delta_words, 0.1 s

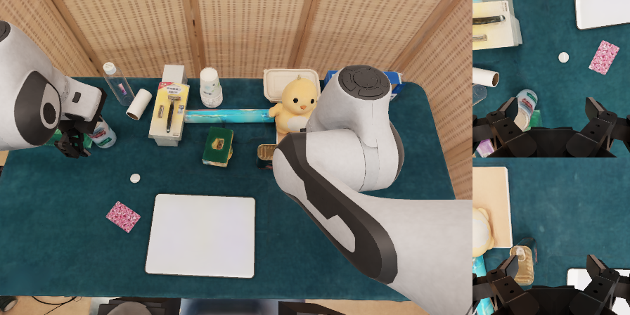R 183 652 251, 1 100 2, -3 2 -100, 85. L -341 632 307, 0 100 2, -16 2 -99, 85. Camera 856, 1 93 37, 100 -1 0

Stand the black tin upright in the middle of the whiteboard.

R left 26 down 38 away 31 tipnear 2 tipleft 1 L left 29 down 33 away 39 tipnear 1 cw 2
